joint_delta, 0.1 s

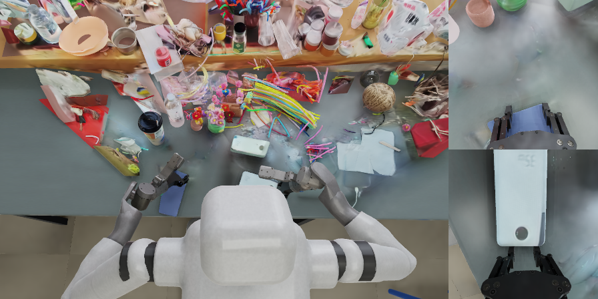R joints -2 46 -33 -114 -24 50 62, 261 -179 22, 7 23 -97, 96 -28 0, 31. L joints 27 42 10 -112 -21 33 -16, 329 211 20, 52 -38 -76, -60 -80 -1, 50. Camera 5 47 1256, 32 -1 -95, 0 -100 1

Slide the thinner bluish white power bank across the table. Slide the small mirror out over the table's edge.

R540492460510502509502499 L522534492500501466468500
